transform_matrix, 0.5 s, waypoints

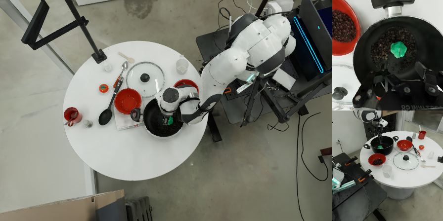R 522 123 116, 5 0 -100, 48 88 2, 70. Camera 626 450 1430, -8 -26 -96, -95 31 0
matrix: -0.875 0.481 0.048 0.522 0.481 0.876 -0.002 0.123 -0.043 0.022 -0.999 0.116; gripper: 0.070

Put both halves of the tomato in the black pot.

matrix: -0.887 0.435 0.157 0.604 0.432 0.900 -0.053 0.029 -0.164 0.021 -0.986 0.154; gripper: 0.069
